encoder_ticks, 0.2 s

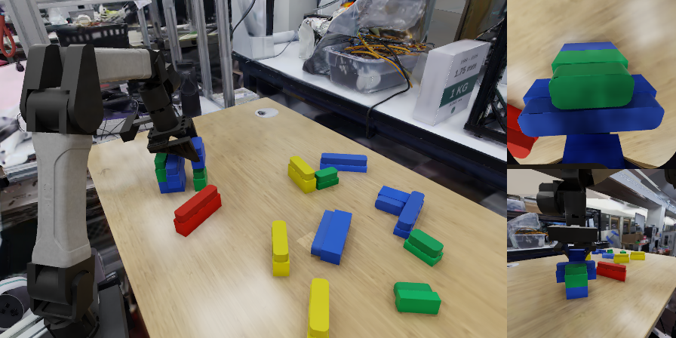R joints 53 120 105 -71 9 -107, 318 306 104, 19 -3 -98, 35 94 4, 60. Camera 161 -406 514, 34 76 -55, 90 -43 -5
2649,3408,3245,1245,2154,832,60

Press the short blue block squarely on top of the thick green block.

2647,3409,3241,1246,2154,833,18
